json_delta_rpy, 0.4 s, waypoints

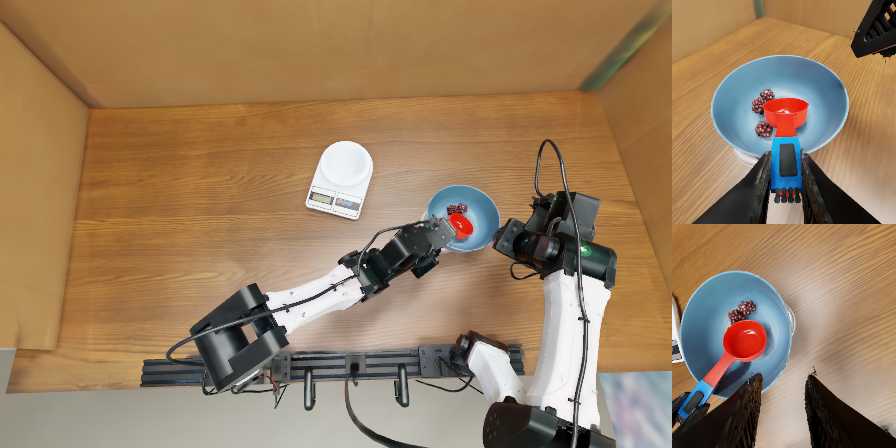R 237 -324 198, 41 -2 -91, -47 -86 -20, 31. L 255 -189 162, 44 -74 -51, -86 -52 1, 20. Camera 31 26 908, 34 0 -94, -4 -100 -2

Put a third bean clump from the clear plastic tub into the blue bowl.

{"right": {"position": {"x": 0.1, "y": 0.0, "z": 0.0}, "grip": 0.36}, "left": {"position": {"x": -0.7, "y": 0.3, "z": -1.0}, "rotation": {"roll": 0.1, "pitch": -0.1, "yaw": 0.2}, "grip": 0.12}}
